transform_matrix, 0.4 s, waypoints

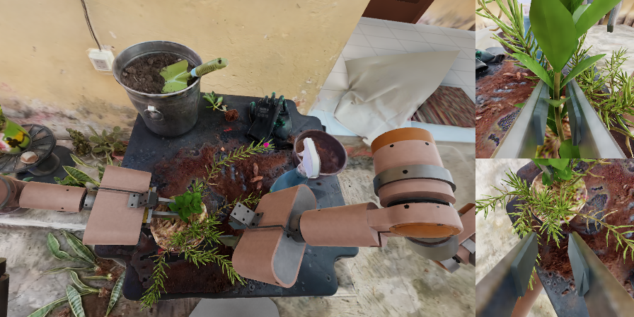R 351 69 195, 19 48 -86, 80 -58 -14, 29. L 415 166 158, -7 -94 -34, -100 7 1, 15. Camera 269 117 605, 51 -17 -84, -12 -99 12
right matrix: 0.564 0.802 0.195 0.351 0.659 -0.580 0.479 0.069 0.497 -0.142 -0.856 0.195; gripper: 0.029
left matrix: -0.016 -0.997 -0.073 0.415 -0.339 0.074 -0.938 0.166 0.941 0.010 -0.339 0.158; gripper: 0.015

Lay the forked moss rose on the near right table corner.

right matrix: 0.387 0.890 0.241 0.336 0.755 -0.456 0.471 0.135 0.529 0.000 -0.849 0.155; gripper: 0.027
left gripper: 0.013
